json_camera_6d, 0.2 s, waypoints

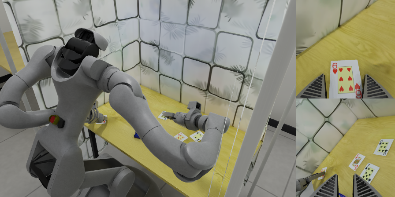R 102 95 1214, -54 -5 84, 75 43 51, 27. L -308 132 1447, 5 17 98, 100 3 -5, 70. Camera 945, 0 -83 -56
{"right": {"position": [0.102, 0.095, 1.214], "rotation": [0.383, -0.903, 0.194, 0.747, 0.426, 0.511], "gripper": 0.027}, "left": {"position": [-0.308, 0.132, 1.447], "rotation": [0.039, -0.985, 0.170, 0.998, 0.031, -0.052], "gripper": 0.070}}

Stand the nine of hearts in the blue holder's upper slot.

{"right": {"position": [0.110, 0.074, 1.227], "rotation": [0.433, -0.883, 0.180, 0.716, 0.459, 0.527], "gripper": 0.035}, "left": {"position": [-0.307, 0.137, 1.447], "rotation": [0.038, -0.985, 0.171, 0.998, 0.029, -0.055], "gripper": 0.072}}
